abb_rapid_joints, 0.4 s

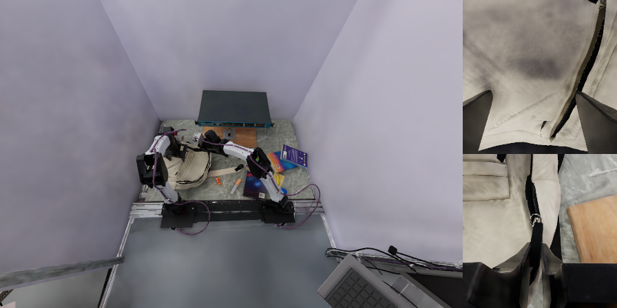R joints 49 133 108 -12 -12 -22, 391 177 99, 36 72 -59, 93 -31 19, 9. L joints 8 100 73 -55 2 13, 312 349 87, 16 -1 -99, -9 -100 0, 88. Camera -180 12 975, 51 -3 -86, -2 -100 3
T_ROB_R: MoveAbsJ [48.8,133.1,107.8,-12.3,-11.7,-22.2], vmax, fine, tool0;
T_ROB_R: g_MoveTo 9.4;
T_ROB_L: MoveAbsJ [7.5,99.6,73.4,-55.1,1.5,12.5], vmax, fine, tool0;
T_ROB_L: g_MoveTo 87.6;

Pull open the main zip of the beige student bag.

T_ROB_R: MoveAbsJ [48.2,130.1,102.7,-9.4,-11.1,-22.7], vmax, fine, tool0;
T_ROB_R: g_MoveTo 0.0;
T_ROB_L: MoveAbsJ [5.9,100.2,71.6,-53.3,3.8,11.0], vmax, fine, tool0;
